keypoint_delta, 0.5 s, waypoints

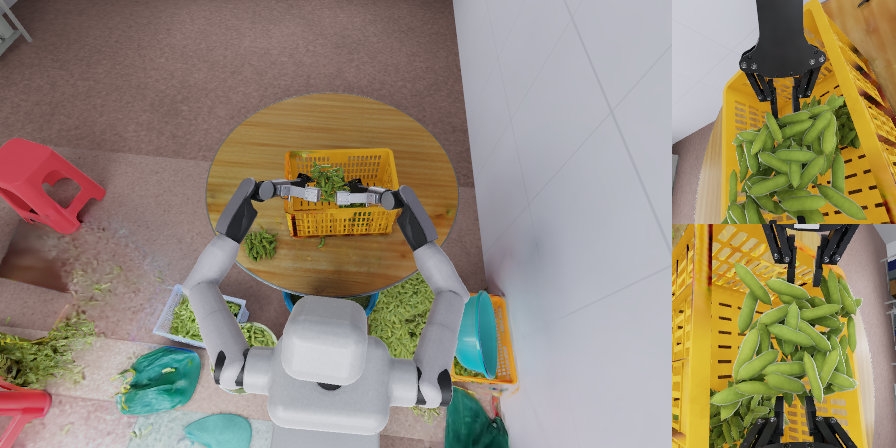R 68 1055 773, -54 59 60, 2 -70 72, 18. L -65 1043 780, 58 61 55, -8 71 -70, 18. Camera 1309, 2 86 51, 100 -2 0

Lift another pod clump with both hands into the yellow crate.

R497515524498499498498507493 L512524520504496500504502494
